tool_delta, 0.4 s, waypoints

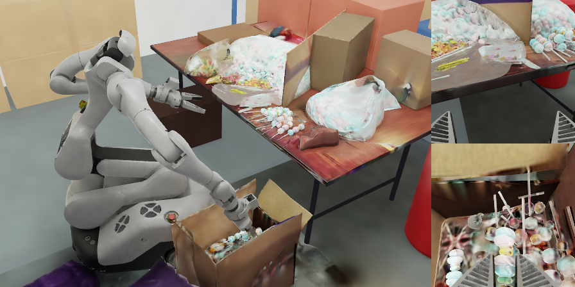R 158 1359 1306, 39 89 24, 52 0 -85, 25. L -70 1049 1879, 92 35 14, 14 2 -99, 119. Camera 1674, 0 56 83, 100 0 0

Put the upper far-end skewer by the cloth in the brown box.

R487499507500499499501 L500500500500500500499
